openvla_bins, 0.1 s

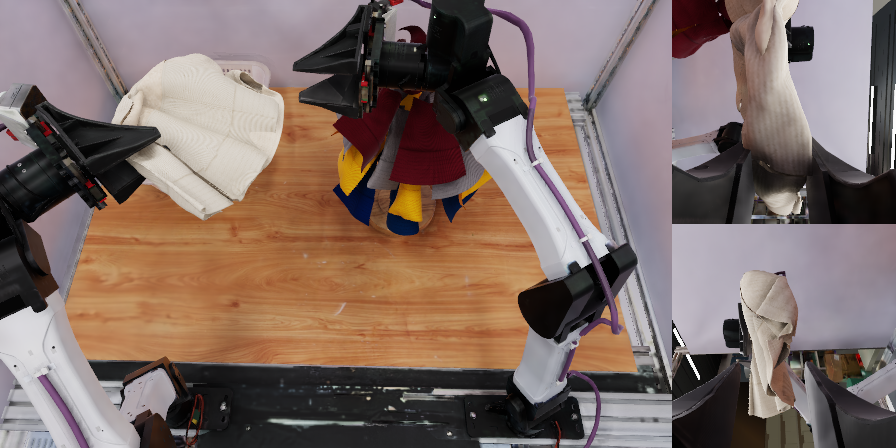R -37 -182 642, -99 -11 9, 3 51 86, 48. L -199 -87 549, 74 -60 31, -2 -48 -88, 31. Camera 962, -2 -50 -87

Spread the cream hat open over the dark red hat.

128 128 128 128 128 128 141 128 128 128 128 128 128 61
